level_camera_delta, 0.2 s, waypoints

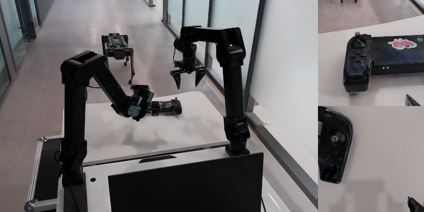R 132 587 1227, 0 100 4, 93 -1 37, 86. L -78 645 1126, -2 42 91, 100 2 2, 86. Camera 722, 0 49 87, 100 0 0

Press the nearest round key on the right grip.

R500494496500499500501 L500500500500500500502
